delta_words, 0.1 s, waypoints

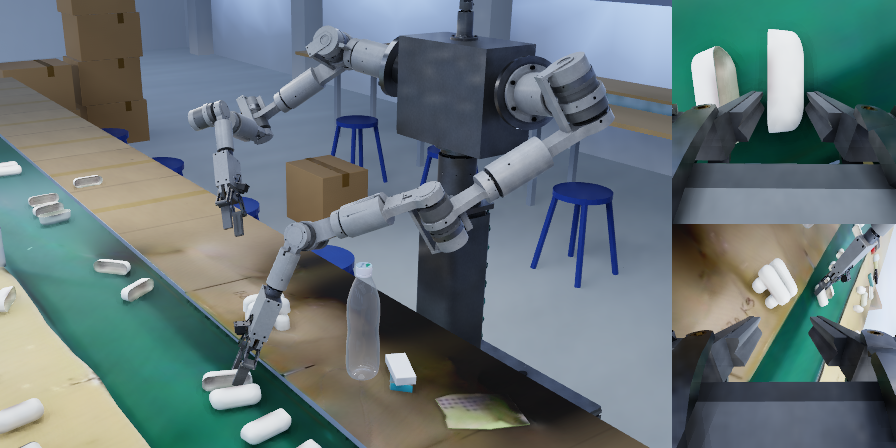R -267 721 1938, 13 77 -62, -29 -57 -77, 55. L -218 920 1543, -39 91 -13, -16 7 98, 48. Camera 926, 0 34 94, 100 0 0

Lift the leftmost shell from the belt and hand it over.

R down 1 tipaway 0 open 1 L left 1 down 3 ccw 1 close 17
